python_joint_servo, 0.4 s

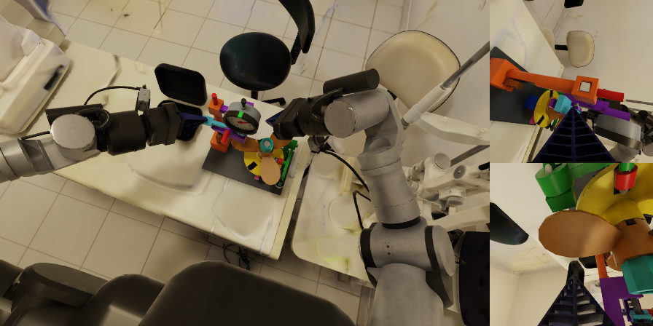R joints -70 -28 29 -72 -72 77 60, 507 40 168, 18 54 -82, -95 31 0, 0. L joints -8 97 -21 -123 152 8 71, 432 198 225, 67 -61 -42, 31 -28 91, 0. Camera 163 0 786, 32 10 -94, 31 -95 0
right.servo_j([-1.215, -0.484, 0.512, -1.263, -1.251, 1.344, 1.048])
right.gripper.move(0.000)
left.servo_j([-0.144, 1.691, -0.361, -2.146, 2.647, 0.133, 1.235])
left.gripper.move(0.000)

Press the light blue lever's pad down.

right.servo_j([-1.181, -0.474, 0.524, -1.258, -1.237, 1.313, 1.028])
left.servo_j([-0.178, 1.627, -0.436, -2.118, 2.605, 0.125, 1.261])
